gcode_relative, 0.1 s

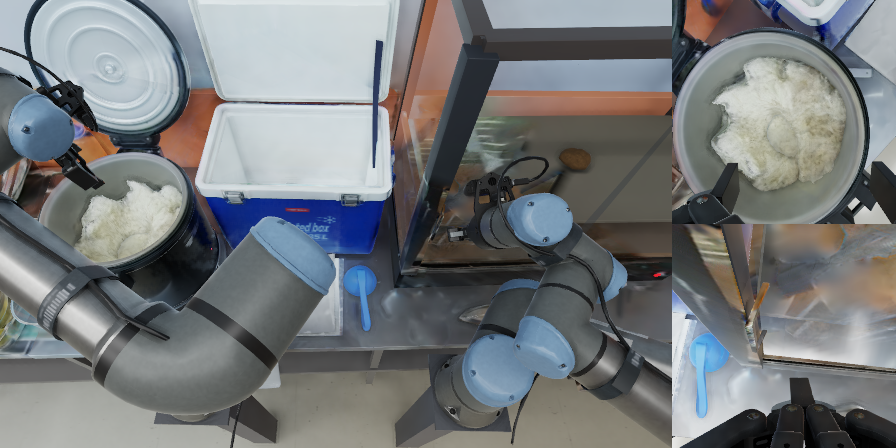R 282 -286 404, 46 6 -89, 15 -99 1, 1. L 328 481 554, 26 0 -97, -74 -64 -20, 87. Camera -181 -18 1159, 54 2 -84, 2 -100 -1

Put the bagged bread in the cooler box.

T1 G91 G1 X-2.5 Y-4.1 Z-8.8 A-0.1 B1.7 C3.7 S40.5
T2 G91 G1 X0.0 Y0.0 Z0.0 A0.0 B0.0 C0.0 S87.3
